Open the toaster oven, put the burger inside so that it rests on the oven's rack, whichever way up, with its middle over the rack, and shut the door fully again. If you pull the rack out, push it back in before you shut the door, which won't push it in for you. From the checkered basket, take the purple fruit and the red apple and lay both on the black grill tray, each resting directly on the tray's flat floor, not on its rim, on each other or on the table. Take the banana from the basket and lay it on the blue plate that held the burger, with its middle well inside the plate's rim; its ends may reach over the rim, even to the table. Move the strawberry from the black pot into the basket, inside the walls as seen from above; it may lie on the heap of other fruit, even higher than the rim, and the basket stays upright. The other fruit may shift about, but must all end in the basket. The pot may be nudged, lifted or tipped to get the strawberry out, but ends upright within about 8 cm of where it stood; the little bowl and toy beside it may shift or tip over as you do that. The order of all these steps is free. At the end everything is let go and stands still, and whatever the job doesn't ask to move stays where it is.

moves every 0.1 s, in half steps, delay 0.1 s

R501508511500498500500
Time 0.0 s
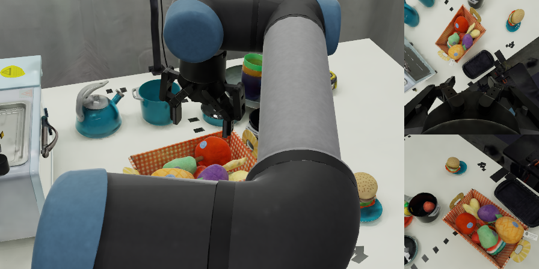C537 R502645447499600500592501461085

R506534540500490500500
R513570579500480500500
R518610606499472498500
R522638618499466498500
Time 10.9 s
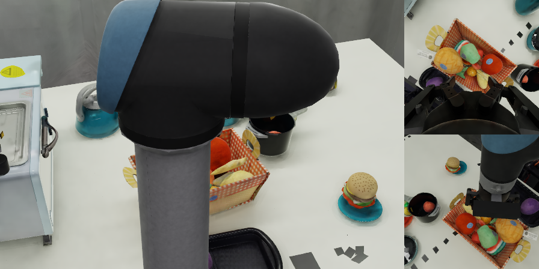C537 R504688490500600500551500586084

R523544585500494500500
R512522539
R506506511
hold
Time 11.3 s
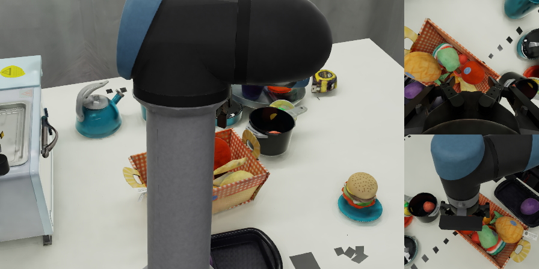C537 R508695504500600500547500588084

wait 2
R503512501
R502524504
R502522504
R501524502
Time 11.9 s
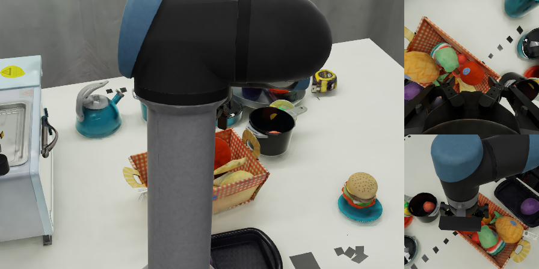C537 R508697505500600500547500588084

R501528497
R501534497
R501534497
R499536498
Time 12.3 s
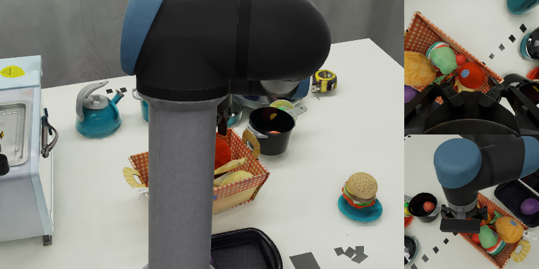C537 R508701505500600500547500588084

R499528498
R499522498
R501518497
R500520496
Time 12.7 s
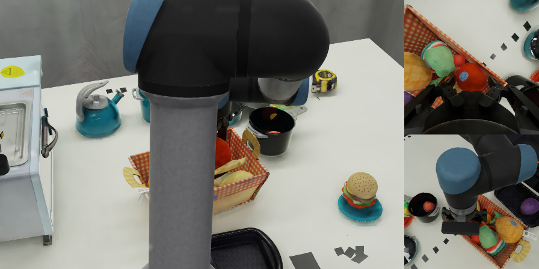C537 R508706505500600500547500588084

R500518496
R498512496500500500460
R499508498500500500460
R499504498500500500460
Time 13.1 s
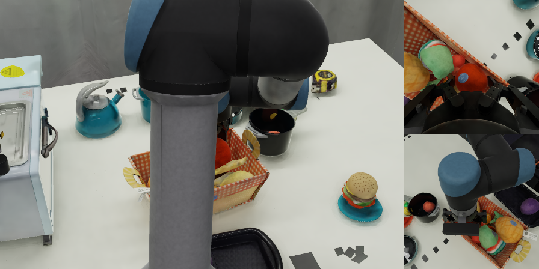C537 R508708505500600500547500588067

R499504498498500501460
R499502498498500501460
R499502498498500501460
R501502497500500500460
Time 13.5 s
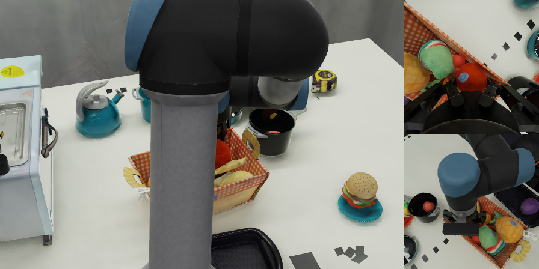C537 R508708505500600500547500588066

hold
hold
hold
hold
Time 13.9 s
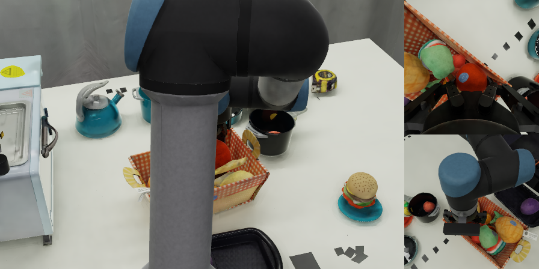C537 R508708505500600500547500588066

R500476500
R500452500
R502416490
R504398482
R510396454
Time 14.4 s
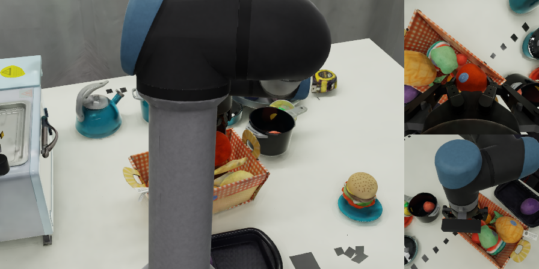C537 R508696503500600499547501588066

R514408433
R517420414
R516424412
R516426410
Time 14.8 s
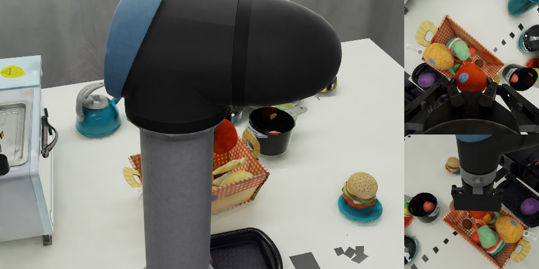C537 R511681489500600499547501588066

R516426407
R510452442
R505480475
hold
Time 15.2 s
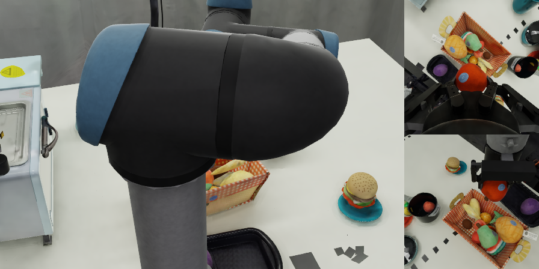C537 R513672478500600500547500588066

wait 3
R503508494
R513534473500504500490
R524570444500508500490
R534600414500512500490
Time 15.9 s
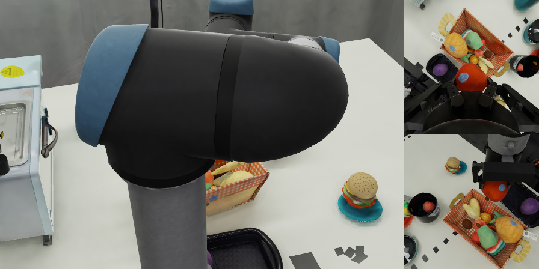C537 R515678473500600500549500587066

R534618394500514500490
R528624378500516500490
R517620375500516500490
R508604383502514499490
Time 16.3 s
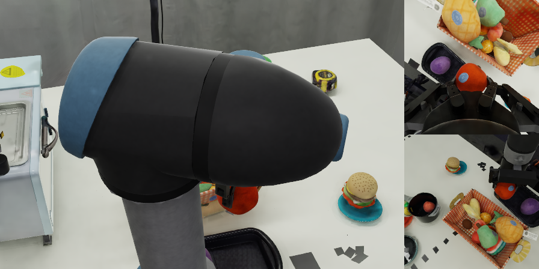C537 R520697455500600499556501583066

R500582402500512500490
R499550435500508500490
R500522470
R501504493
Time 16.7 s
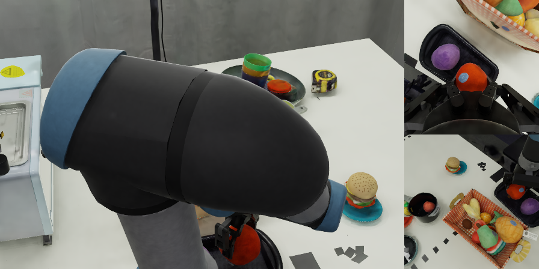C537 R520711439500600499562501579066

hold
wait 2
R500508500
R500514500
R500524500
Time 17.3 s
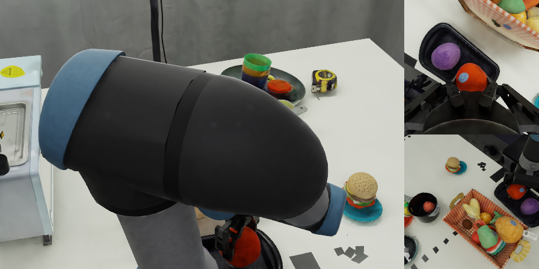C537 R520712439500600500562500579066

R500528500
R500524500
R500516500
R500508500500500500519
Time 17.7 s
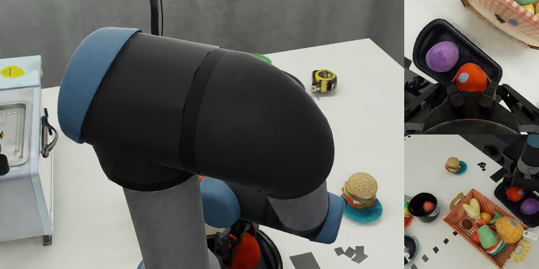C537 R521716439500600500562500579066

R499504498500500500519
R499502498500500500519
R499500498500500500512
hold
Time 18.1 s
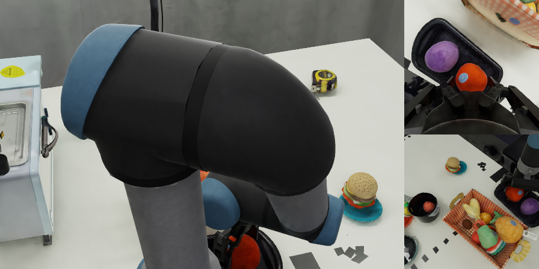C537 R520716439500600500562500579084

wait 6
R498462501
R498422501
R491392509498504505460
R482392512496510509460
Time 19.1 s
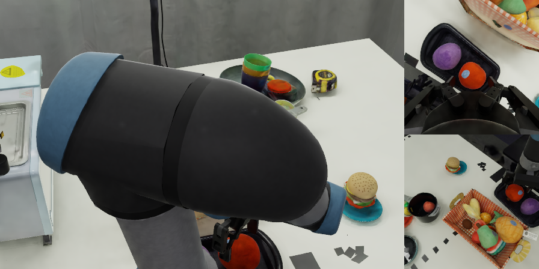C537 R520706439499600499562501578083

R466398521491516516460
R456402524488520520460
R452406528485524524471
R449408527485524524480
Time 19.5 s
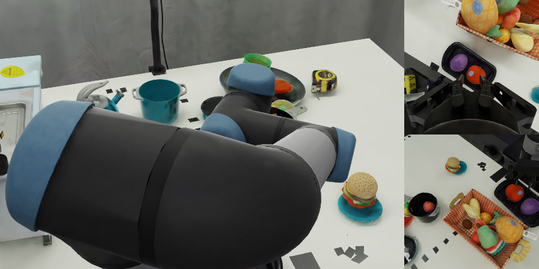C537 R513688442486599492570515570026

R449408527485524524495
R449408527487524523500
R469440519492516515500
R487474509497506506500
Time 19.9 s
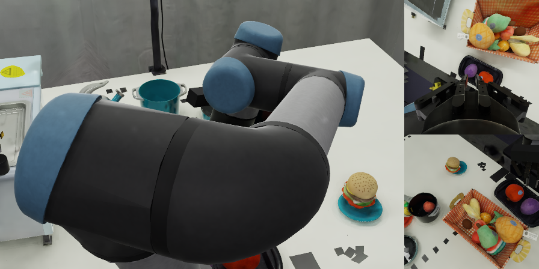C537 R504673447471595487576531557021

hold
hold
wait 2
R496498509501502502500
R482496526502506504500
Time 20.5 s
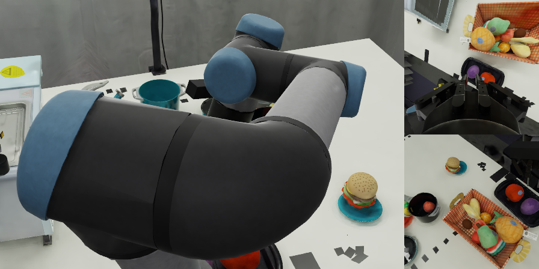C537 R504672447471595487576531557021

R460492553502512508500
R435490578500516513500
R411490597498522517500
R387490608495524521500
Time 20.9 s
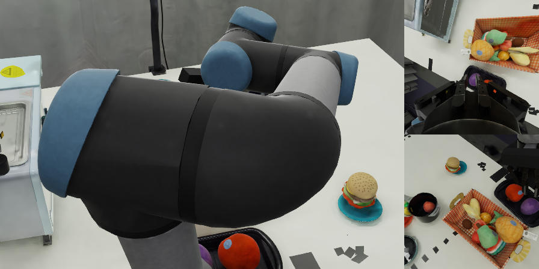C537 R496671457465593490578536551021

R365492613494526523500
R347496609490524528500
R337502598486524528500
R332506585481522528500
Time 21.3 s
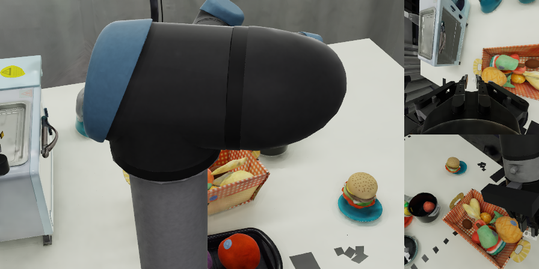C537 R467670479447584492578552535021

R334510566480520526500
R345512549479514525500
R366514533481510519500
R396512522482508514500
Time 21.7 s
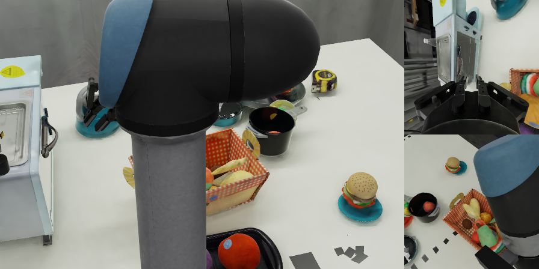C537 R439672489434574487571567519021

R434508512489506508500
R471502504496502505500
R494500501
hold
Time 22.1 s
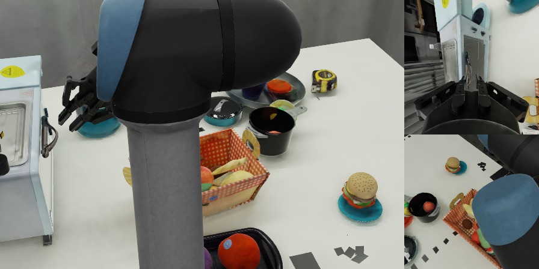C537 R431673490431571486569571514021

hold
hold
R490508498
R482516496
R485514497
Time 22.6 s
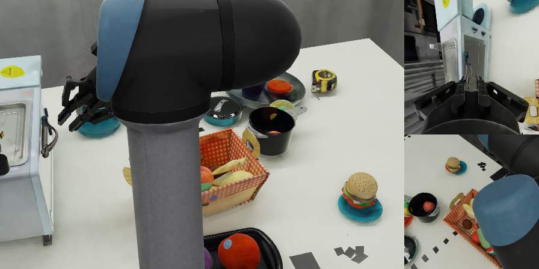C537 R430674490431571486569571515021

R487514498
R487514498
R481522494
R478524493
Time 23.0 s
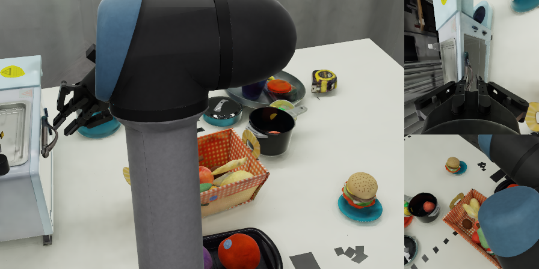C537 R427676490431571486569571515021

R483520493
R486516496
R488514495
R488514495
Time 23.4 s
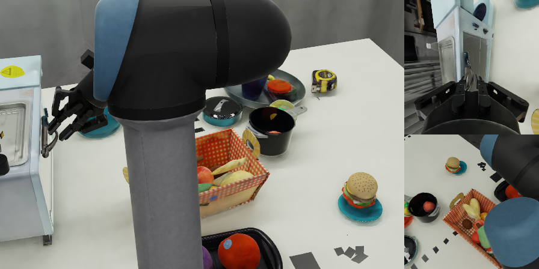C537 R425679489431571486569571515021

R490512494
R504510498497500504500
R516512500
R527512504497500506500
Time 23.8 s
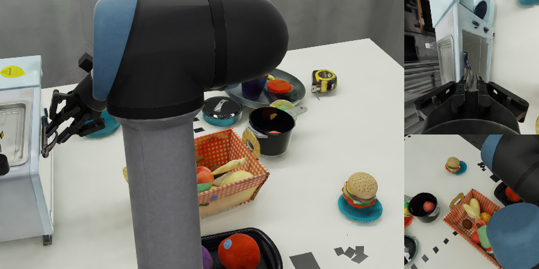C537 R424681489430570486568571514021

R530514505498500508500
R532514505498500510500
R522512502
R520512503497500504500
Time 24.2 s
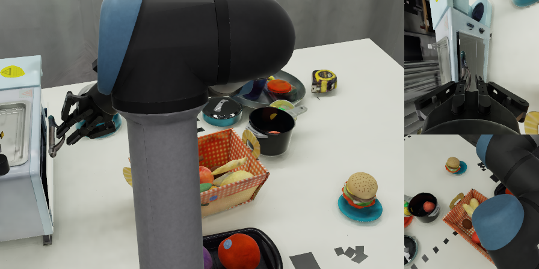C537 R429682490427566485565575514021

R522514502497500506500
R530518505498500508500
R524516503498500508500
R522518504497500506500
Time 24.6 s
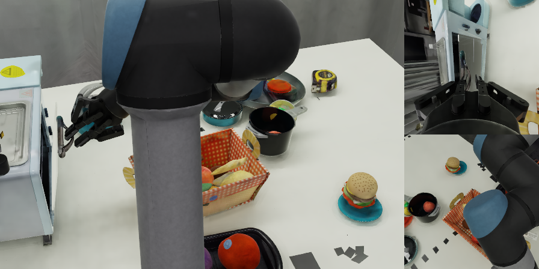C537 R433684491424563484562578513021

R524520503497500506500
R527522504498500508500
R527522504498500508500
R524522503498500508500
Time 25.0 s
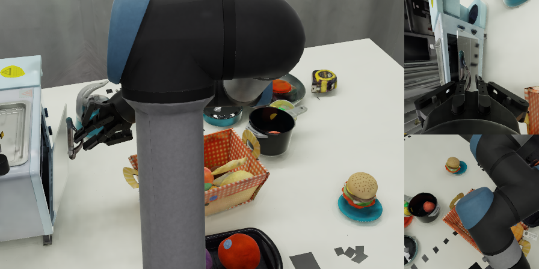C537 R437687492421559484558580513021

R524524503498500508500
R522526502498500508500
R522526504498500508500
R534504504
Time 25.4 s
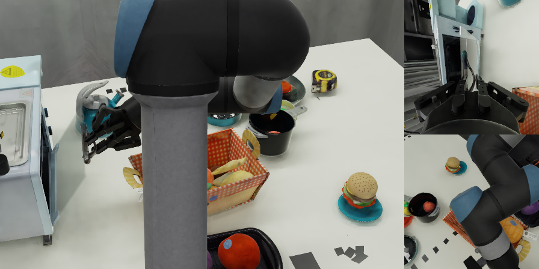C537 R442692493418555483554584512021

R547480507
R558440503509492509540
R564416502519484515540
R567396498527476522540
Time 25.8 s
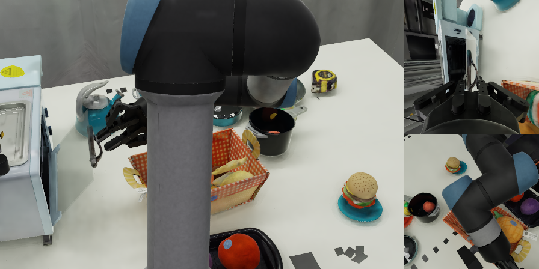C537 R451684493416551481548586517036

R565394499529476521540
R564392497530476522536
R567392498529476521522
R567392498527476522509
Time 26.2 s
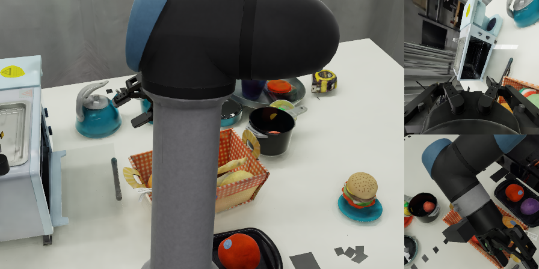C537 R463665493413543476532587539084

R567394498529476521500
R566394496530476522500
R566394496529476521500
R542432498518484513500
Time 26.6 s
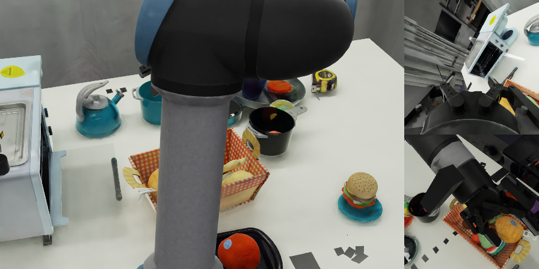C537 R473648492411536471515582555084

R518472500507494505500
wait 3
R506502503
R522508511505496502500
R544518522510492502500
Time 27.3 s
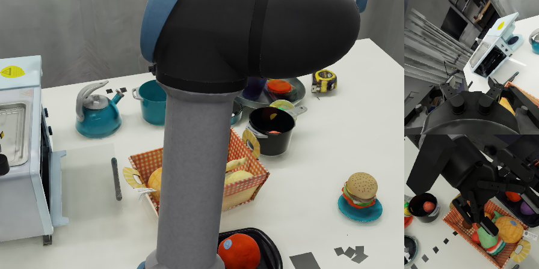C537 R478642492412534468509579560084

R568528534515486503500
R591538542518482504500
R613548546522478507500
R632560547525476509500
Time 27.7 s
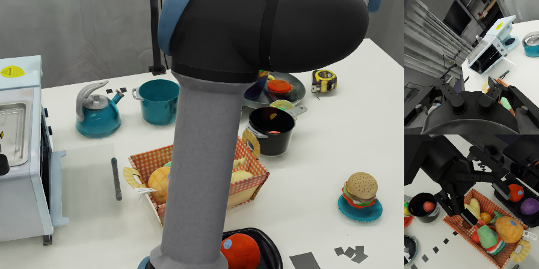C537 R490647498414536464502573568084

R651568544527472513500
R664576539529470516500
R676582528528468519500
R682590518530468522500
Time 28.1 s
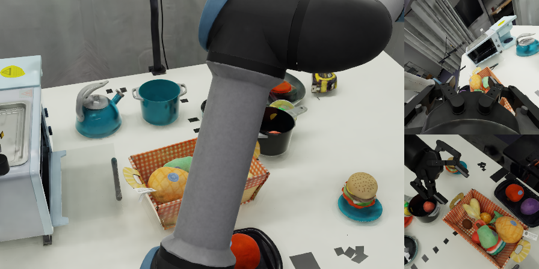C537 R522662507419536454480557580084

R687594507529466525500
R688598495528466528500
R684598483528468531500
R676598472526470532500
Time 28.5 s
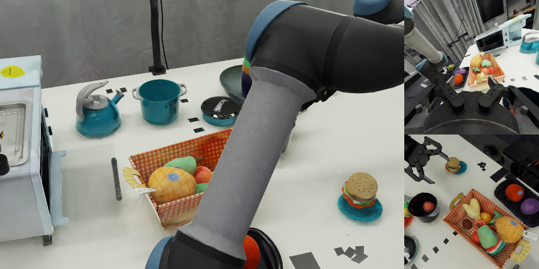C537 R556679506424532444455537581084

R665596464526472532500
R649590457523474531500
R632582454520478530500
R611570457517482527500
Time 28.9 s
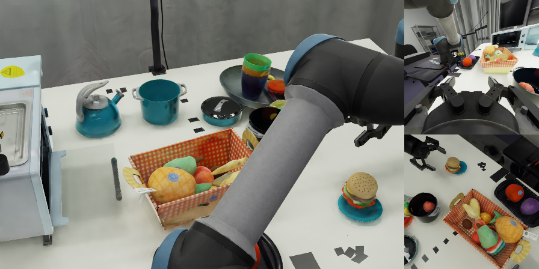C537 R581693500428527437439517577084

R588560462513486525500
R565544470509488518500
R541528478506492511500
R518514491503496505500
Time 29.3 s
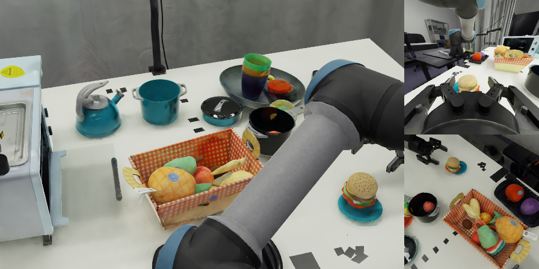C537 R596703494430523432431502572084

R504506498
hold
hold
hold
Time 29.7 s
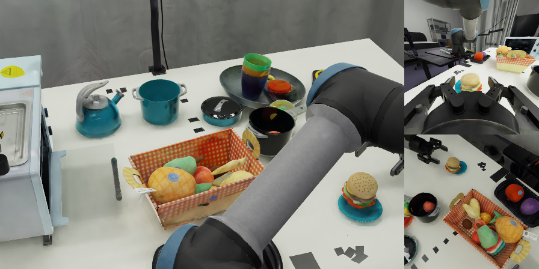C537 R597704493431522432430500571084

R495510491
R492518484
R494514485
R493512488
R489514488
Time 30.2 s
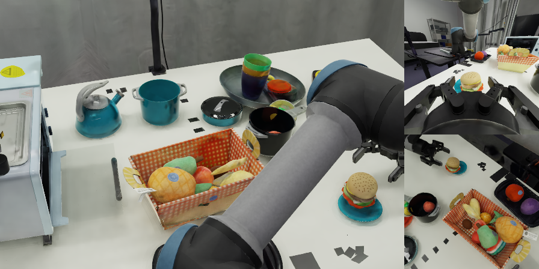C537 R596707491430522432430500571084

R484520483
R485518485
R485518485
R485518485
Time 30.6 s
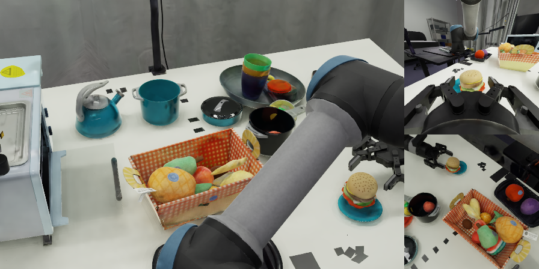C537 R593712488430522432430500571084

R484518483
R490510490
R492508493
R493506495
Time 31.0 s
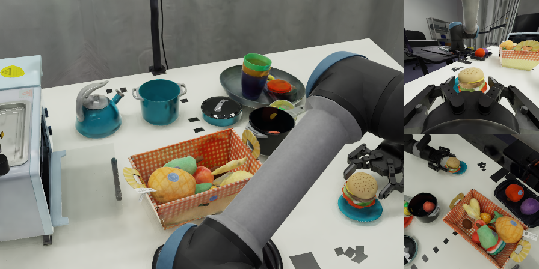C537 R591715486430522432430500571084

R492506493
R493504495
R496500497501500497460
R497498499501500497460
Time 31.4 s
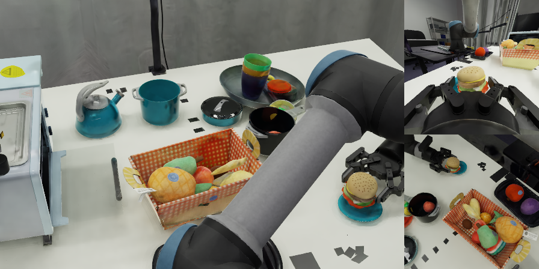C537 R590717485430522432430500571083

R498494501502500499460
R500494500500500500460
R501494502500500500460
R501496502500500500460
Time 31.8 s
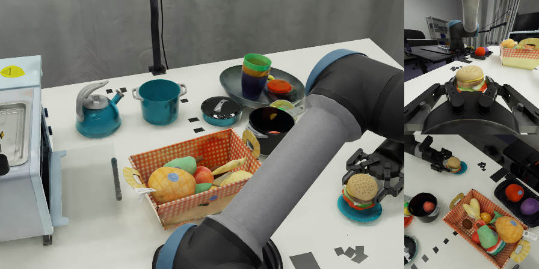C537 R590717484430522432430500571070

hold
hold
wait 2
R500474500
R500448500
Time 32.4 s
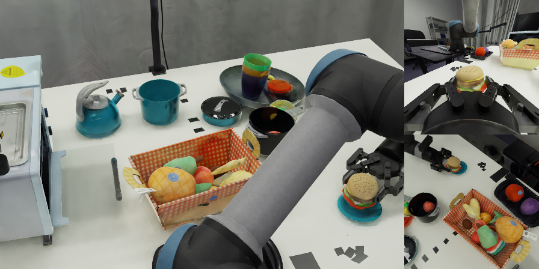C537 R590716485430522432430500571070

R490412503
R481396503
R456392507
R439400510
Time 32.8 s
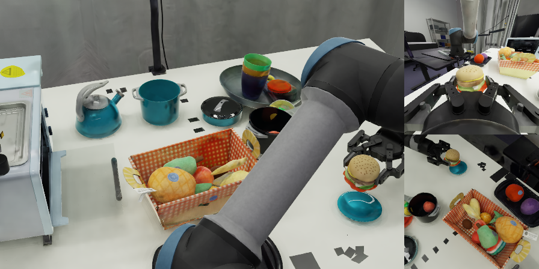C537 R588701485430522432430500571070

R423408514
R423408514
R422410515
R422410515
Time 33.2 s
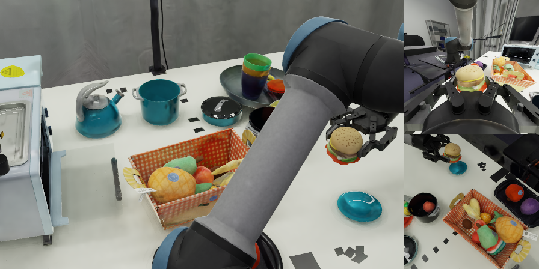C537 R575684487430522432430500571070

R421410513
R421410513
R421410513
R422410515
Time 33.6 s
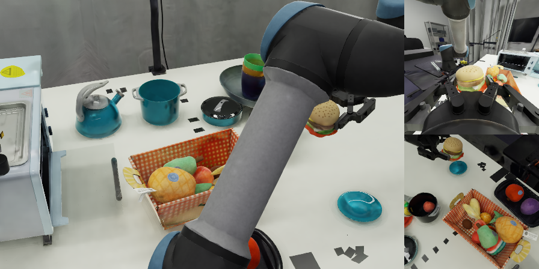C537 R561668490430522432430500571070

R422408515
R422408515
R422410515
R422410515
